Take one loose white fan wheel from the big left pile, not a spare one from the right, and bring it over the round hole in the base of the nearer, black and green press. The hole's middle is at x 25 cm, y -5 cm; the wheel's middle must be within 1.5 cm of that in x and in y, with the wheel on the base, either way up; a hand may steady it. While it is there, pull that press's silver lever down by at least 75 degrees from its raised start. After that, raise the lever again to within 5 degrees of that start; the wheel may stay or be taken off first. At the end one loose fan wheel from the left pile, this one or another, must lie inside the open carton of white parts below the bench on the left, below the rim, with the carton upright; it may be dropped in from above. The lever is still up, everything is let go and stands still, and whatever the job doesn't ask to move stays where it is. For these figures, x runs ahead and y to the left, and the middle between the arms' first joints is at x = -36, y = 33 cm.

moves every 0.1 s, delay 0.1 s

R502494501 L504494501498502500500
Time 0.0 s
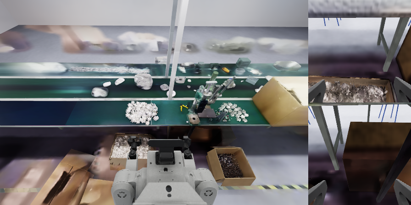C549 R577800390501536593600499499089e571791231 L453798390498533594600499502089e461791230

R505486503 L508492500496503500500
R507477504502500500500 L513482502495506501500
R509470506503499500500 L517477503495507501500
R511467506503499500494e514504510 L517475503495507502500
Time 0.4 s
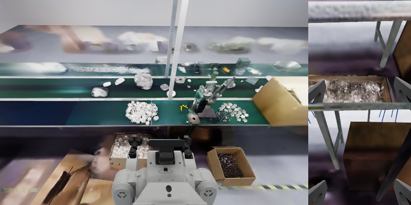C549 R578797390501537593600499500089e572791232 L457795390503539592600499497089e459792233

R510468506503499500494 L516475503494507502500e481506520
R510468506503499500493 L516476503494508502500e479507523
R510469506 L516475504494508502500
R509469506502500501495 L517476505494508502500
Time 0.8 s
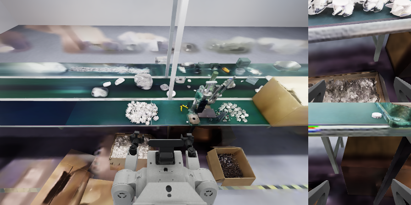C549 R582786392500535594600499501081e577792235 L463785391511547588599501487089e452795241

R509468506503499501500 L517479503492508502500
R505479505 L510485504496505501500
R506479505 L510487503493507503500e368469554
R507476505502500500500 L516484503490510504500e357457575
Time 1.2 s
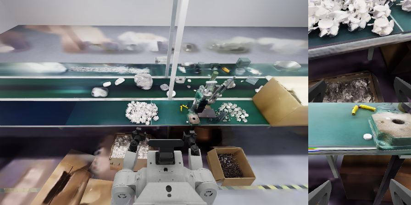C549 R586776393499533594600499501077e579794240 L468778393517550585598500481089e439795251

R509469506503499500494 L523478506487513504500e355445597
R510466506503499500494e517503517 L525472509485515506500e357434615
R510468505503500500493e519503518 L527472512487515506495e374434613
R510468506 L528471514490515506495e390434609
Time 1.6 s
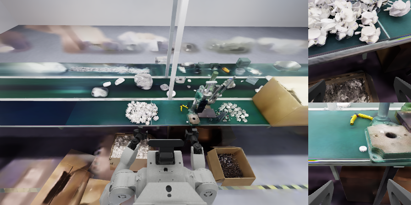C549 R589767395497532595600500503070e583795245 L474773395524552582596498473089e419791262

R510469505503499500495 L528471517494514506492e406436602
R510468506 L526472520497512505495e422439593
R510468506502499500495 L526474524501511503492e437444584
R509467506e521500522 L526477527503510502494e450449576
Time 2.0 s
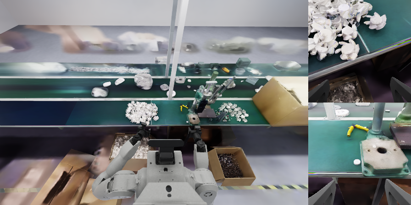C549 R593756396497531595600500504064e589796252 L483766398533553578593497463079e402782280

R508469505503499500495e524498519 L525479529505509501491e460454568
R508474504503499499500 L523482529506507500494e469459559
R508480504 L519485527506506499500e476464550
R503487503 L512489521504504500500e480469538
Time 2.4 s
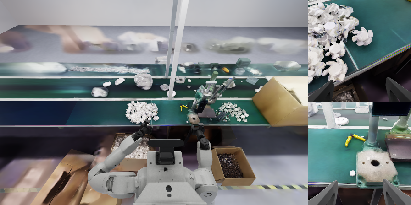C549 R597746398496529596600499504059e597795259 L491762404539550577589499455068e393773295

R501488502e517496504 L508491518504503500494e485475529
R502488501e522494502 L505493514503502500494e490482520
R504488502 L503497510502501500500
R503490502502500499500 L504499507
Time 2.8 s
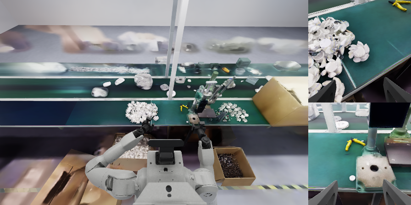C549 R598742399495528596600500505059e602794262 L495758410543546578587501451062e388765305

R503491501 L505503505500501499500
R503491501e518494501 L506502505501501499500e496492508
R502489502e523491501 L505501506501501499500e494489510
R502492502 L501500505
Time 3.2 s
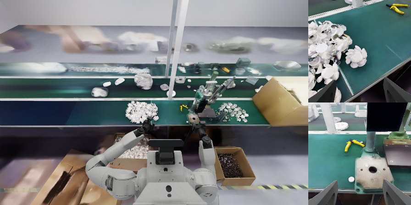C549 R598740399495528596600500505059e606793263 L498758411546544577586500449062e388764308

R501496501 L496498506
L498502501
L499504500
R500498501 L499504500
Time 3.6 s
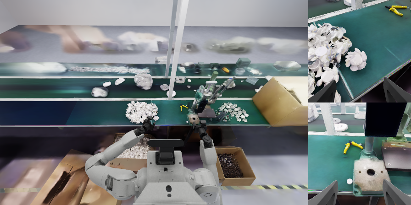C549 R599739399495528596600499505059e610791263 L498757412546544578586500449062e387762310

R500498500 L499504500
L499503500
L499502500
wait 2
R504490502 L503509506501499500500
R507480503501499501500 L507516513501498500500
R510473504502499499495 L510521516500498499500
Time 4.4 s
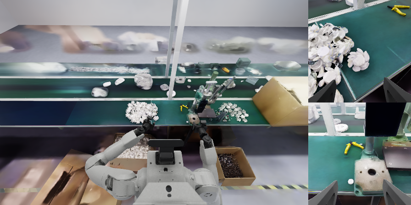C549 R599738399494528596600501506059e612791264 L497759414544543579587501451062e388763310

R511471504502500498495e547477512 L513518515500498498500
R509474504e545475510 L512513516501498499500
R508476504e539477511 L512511516501498499500
R507483503 L509505511
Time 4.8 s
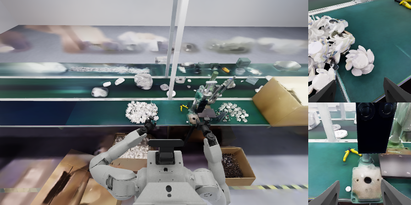C549 R603728401494526596600501506054e625785268 L500768420541543580589501454062e393767312

R504487502 L508503509
R504489502e522484501 L507503509
R503489502e528479499 L506503511
R502493502 L506500506
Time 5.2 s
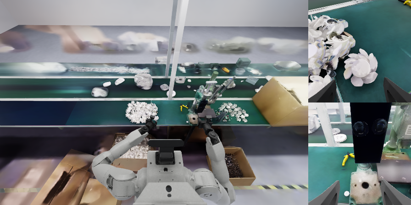C549 R604721401494525597600501506054e632780271 L502770424540543581589501455062e397769314

R504495501500499499500 L506499504
R503497501e521482494 L506500505
R502496501e527475493 L506501506
R504495501 L506500507
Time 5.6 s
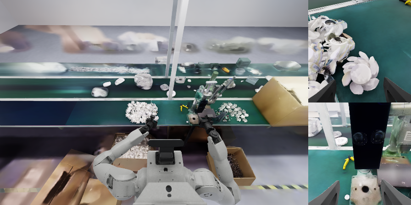C549 R605718402493524597600502507054e639774271 L503771426540543581589501455062e398770315

R504493502 L506500506
R503497502e520479494 L505500504
R502498501e519479493 L504499502
L503498500
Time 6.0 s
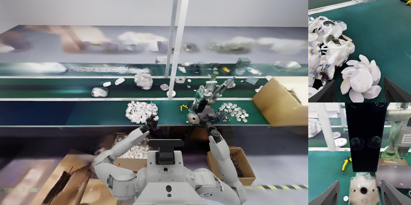C549 R606716402493524597600501507054e645768270 L504772428540543581589500455062e400770317

R500502500 L503497500
L503497500
L503498500
L502498500
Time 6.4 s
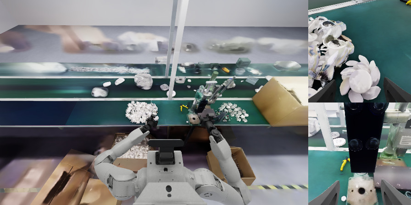C549 R607715402494524597600500507054e649764269 L505772428541543581589500455062e400770317

hold
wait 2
R502496501 L501500500500500500494
R504491502 L501500500500500500494
R506485502501500499500e521475500 L500500500500500500488
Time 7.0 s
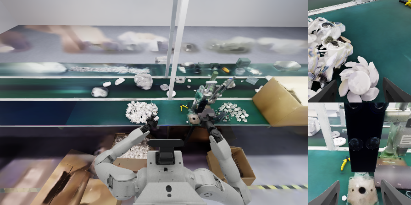C549 R607716402493525597600500507054e650763270 L505771428541542581589500455058e400770317

R507479503e527466500 L499500500500500500488
R508476503e528463501 L499500500500500500488
R507482503 L499500500500500500488
R507481503500500499495 L504490499501500500494
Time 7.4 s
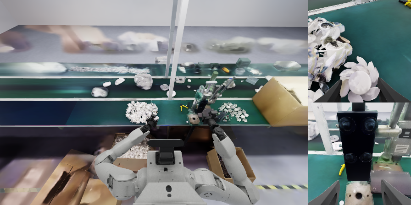C549 R610707403494523597600499507054e657754271 L505771428541542581589500455046e400770317

R507481503501500500495e517472501 L509479498501500499494
R507479504e520466499 L520474497501501499494
R507480503 L531472496502502499504
R504490503 L526480497
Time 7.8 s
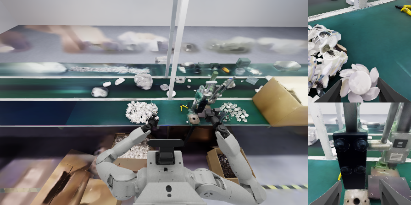C549 R613699404494522597600500507049e662745272 L509766428541541581589501455046e403771320

R504490502e510480499 L527489497500502499500
R507482502e512475500 L527496497500503499500e514500514
R508478503 L531499497500503499500e516500516
R506482504 L531498498
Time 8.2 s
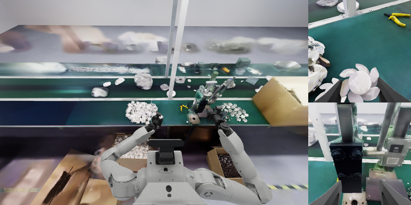C549 R615694405494523597600500507049e666738272 L520762426544541580588501452046e410772325

R506482503 L530496500500502499500
R507478503e509479502 L532497499
R507476503501499499500e509476501 L531499499500502500500
R507479504 L531499498501502500500e521501514
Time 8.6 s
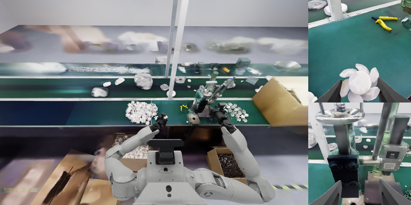C549 R618685406494522597600500507049e668732275 L532761426547540579586499449046e418774330

R505487504 L531499498501503500500e520499514
R506484503 L529497500
R506479503501500500500e506481502 L530496500500502500500
R506475503e506479502 L531497499
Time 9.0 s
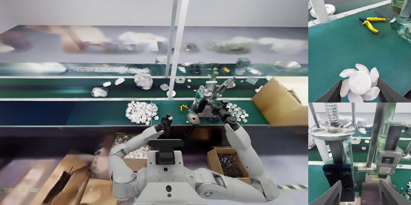C549 R621680408493524597600500507049e671726276 L543762425549540578585500447046e426774335

R505479504 L532499498500502500500
R504489505 L531500498500502500500
R506482503 L531499498500503500500
R507479503501499500500 L530498499
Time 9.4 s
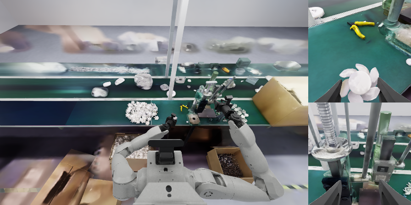C549 R624673409493523597600500507049e672719278 L555761424551540576583500444046e435775338

R506475503 L531497499501502500500
R506476502e504481502 L532498498
R506478503e504480502 L531499497500502500500
R506481504 L531499498500503499500
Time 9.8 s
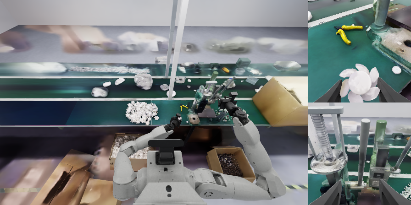C549 R627662409493520598600500507049e673715280 L567761424553540575581500442046e444775341

R502495505 L519498499
R499499502 L516498500
L517500499
L519499500500501500500
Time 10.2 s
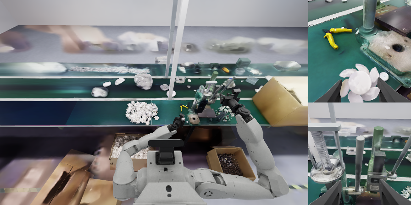C549 R628658411493520598600500507049e674711281 L575761423555539574580500440046e450774343

L514497498e508495507
L510498500
L508499501
Re501495495 L508501501
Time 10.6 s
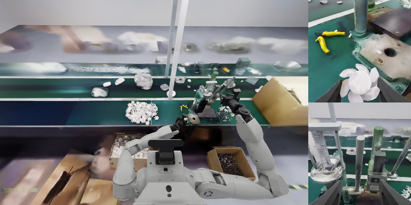C549 R628658411493521598600500507049e674711281 L580761423556539573579500439046e454773345

Re501495495 L509499499500501500500
R500504501 L509499499
R499502501 L508500500
L508500500
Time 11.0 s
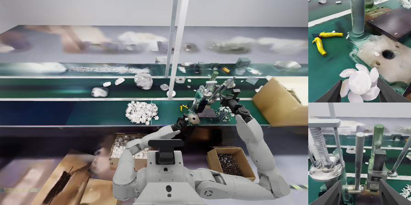C549 R628660411493522597600500507049e674710280 L583761423556539573579500439046e456773345

R500496499 L506500499
L503499500
hold
hold
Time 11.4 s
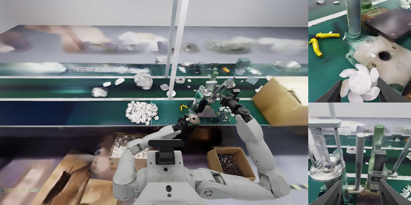C549 R628659411493522597600500507049e674710280 L585761423557539572579500438046e458773346

hold
hold
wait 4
R499503510 L510502500
R498507519 L521503501
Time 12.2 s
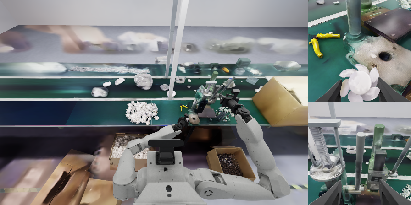C549 R628659411493521597600500508049e674709280 L585761423556539573579500439046e459773346

R498507525 L529503500
R499510526 L530502499
R499507526 L527503502
R499506526 L524506505
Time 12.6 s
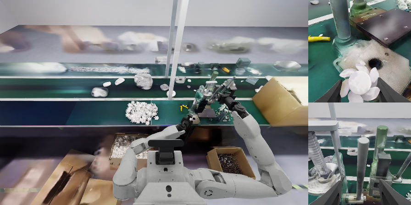C549 R627661420492521597600501508049e675704283 L595763424556539573579500439046e466772347

R498506526 L520508506
R499506524 L517507506
R500503516 L511504504
R500501507 L509504505
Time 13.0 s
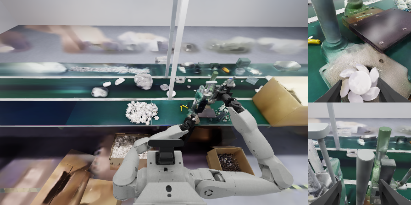C549 R626663429492521597600500508049e675698288 L602766426556539573579500439046e473770348

R500500502 L509505505
L510506505
R502501500 L506503502
R503501500500500500494 L505503501
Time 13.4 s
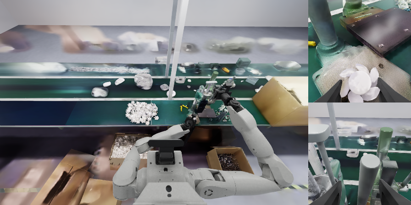C549 R625663430492521597600500508049e675696289 L605767428556539573579500439046e476769348

R502501500500500500494 L505505502
R502501500500500500488 L506506503e502494506
R502500500500500500488 L506507503e501493507
R501500500500500500488 L505507503
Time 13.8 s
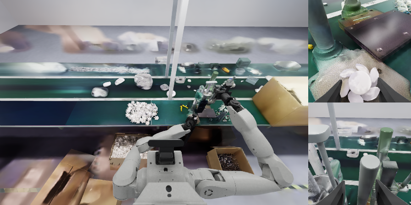C549 R625663430492521597600500509036e675696289 L607767429556538574579500439046e478768349

R501500500500500500488 L502505503
R500500500500500500488 L501505500
R500500500500500500488 L500504499
R499500500500500500489 L500504499
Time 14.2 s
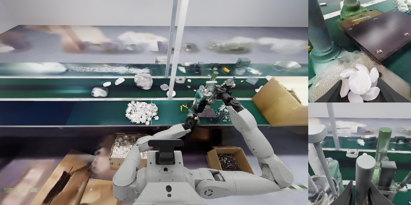C549 R626663430492521597600500508017e675696289 L608768430556538574579500439046e478766350

R499500500500500500491 L500504499
R499500500500500500494 L499504499
R500500500500500500494 L499504500
R500500500500500500504 L500503500
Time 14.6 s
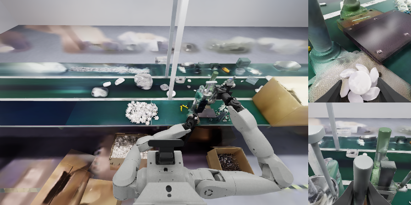C549 R626663431492521597600500508016e675696289 L608768430556538574579500439046e478766350

L500503499
L500503499
L499503500
L500503499
L500502499
L500502499
L500502499
L500502499
L500502499
hold
R501501489509500500500
R502502477517500501500
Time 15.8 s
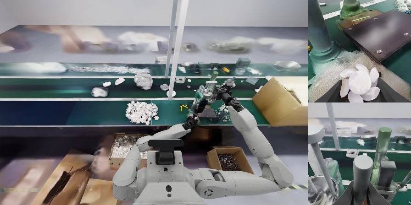C549 R626663430492519598600500508016e675698287 L608768430556538573579500439046e478766350

R503506469522500502500
R503510469521500502500
R503512470520500502500
R503513471520500502500
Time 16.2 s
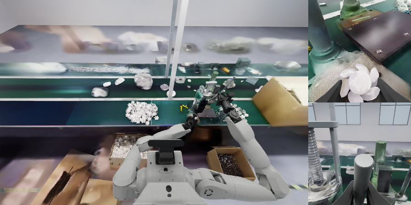C549 R627665420492491599600499508016e674714276 L608768430556538573579500439046e478766350

R503516473520500502500
R503517473520500502500
R503518475520501502500
R503519477520501502500e483537480
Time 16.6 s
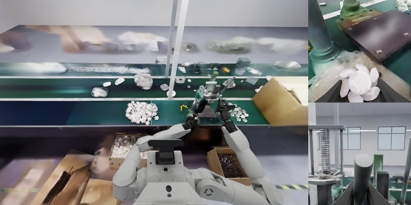C549 R628671410492463592600500508016e669728265 L608768430556538573579500439046e478766350

R502521479520500502500e483535485
R503523481519500502500
R503523482519500501500
R502523484520501501500
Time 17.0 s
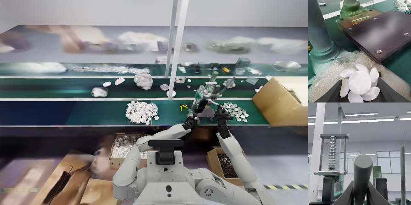C549 R629679402494437578600501508016e664740259 L608768430556538573579500439046e478766350

R502526487520501501500
R501525489520500501500e473548511
R500514494511500499500e471548508
R501515495512501500500e464555512
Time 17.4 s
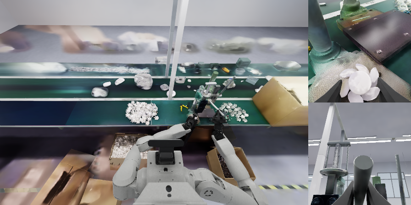C549 R629688397495420560600501508016e658749260 L608768430556538573579500439046e478766350

R501517494515501501500
R500516494515500501500
R501507497508501500500e467538513
R500506499506501500500e463539512
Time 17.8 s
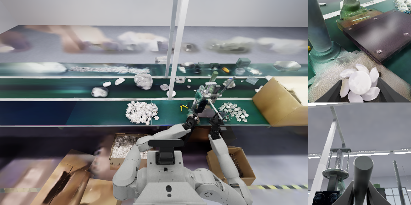C549 R630695395497411546600501509016e647765265 L608768430556538573579500439046e478766350

R499509500506501500500e460540514
R500508498508500501500
R501507499507500501500
R501505499506500500500e463529516
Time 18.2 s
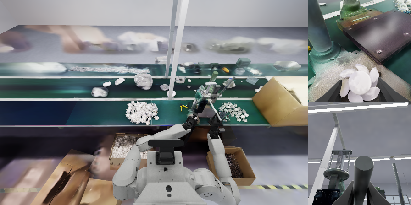C549 R630698394497408539600500508016e635777268 L608768430556538573579500439046e478766350

R499507499506500501500e453533518
R501508498506501502500
R501505499504501502500
Re487508506
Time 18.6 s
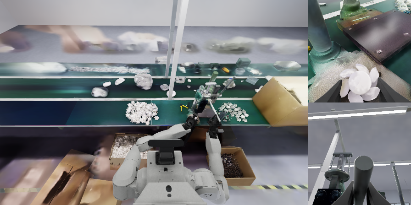C549 R630701394498405533600500508016e623786273 L608768430556538573579500439046e478766350

R500498500e491505505
hold
hold
hold
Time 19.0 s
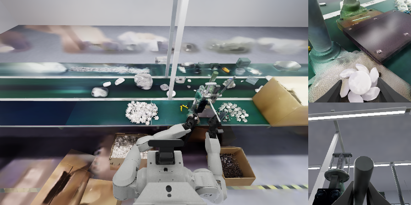C549 R630701394498405532600501508016e621787273 L608768430556538573579500439046e478766350

hold
R499490501493500499500 L496498494
R499480503485500499500 L492495489
R497473505480499498500e502498488 L486491483
R497474507480499497500e508495491 L481487478
R497475509481499498500 L479487476
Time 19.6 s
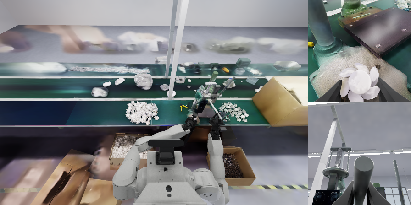C549 R630694395496413550600500508016e623785269 L605767426556540573579500439046e475768349

R499474509482500499500 L476485482
R496475513481499498500 L473488485503500498500
R495475513481499498500 L472490486503500498500
R497475515481500498500 L470492488502499498500e477516483
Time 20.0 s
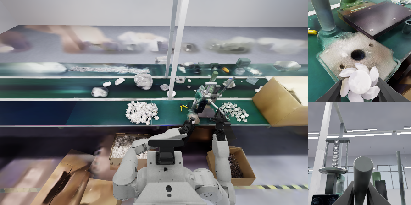C549 R629684399495429570600501508016e632780268 L597767416557541571578500437046e466773345

R497477516481500497500 L470494488502498498500e479517480
R497478518481500497500 L472496486502498498500
R497479520481500497500 L473498484
R497481521481500498500 L470496490503499498500
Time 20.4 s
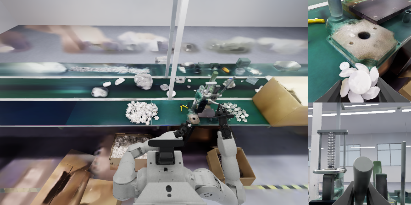C549 R629676404493450587600501508016e645769272 L588769408557541571578500437046e457779339

R497482522481500498500 L469495492503498498500e474511482
R497484524481499497500 L468499494503498499500e475511480
R497485525481499497500 L470503491
R497488525482500497500e525458529 L471504491
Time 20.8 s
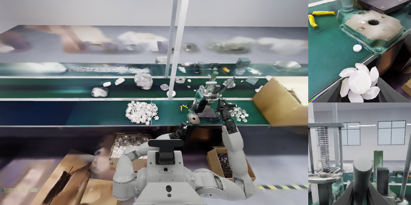C549 R628669412492474596600501508015e656754281 L577772404557541572578500438046e448782332

R497490523483500497500e522456526 L468503497502498498500
R497493521484499498500 L469503500501497499500
R498492519486499498500 L469504501500495500500e483508479
R499493517488500498500 L471505502499494500500e487509477
